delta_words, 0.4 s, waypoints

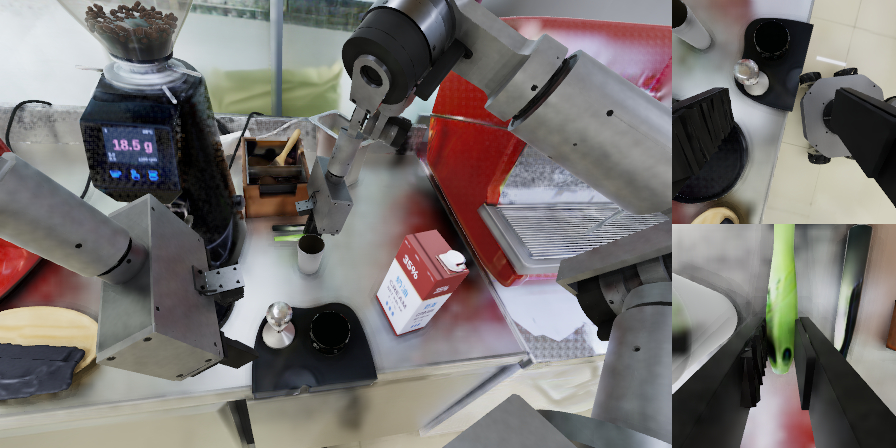R 18 535 487, -19 98 -4, -23 0 97, 19. L -70 368 181, 40 90 17, 38 0 -92, 72. Base. Head -30 48. Camera 574, 10 71 70, 99 -14 0

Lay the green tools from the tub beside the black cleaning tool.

R right 2 down 4 away 1 tipaway 0 close 19 L right 0 open 1 B500500500 E501500
